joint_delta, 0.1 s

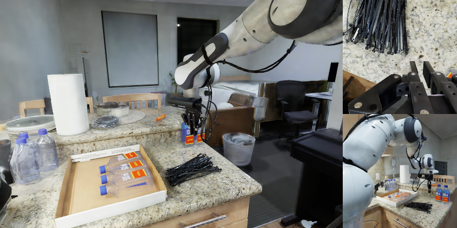R joints -8 35 8 -86 -7 121 74, 710 -27 134, 1 -3 -100, 94 34 0, 15. Camera 10 431 438, 87 -43 -25, -44 -90 -1

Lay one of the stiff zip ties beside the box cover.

R500457485409493552533501
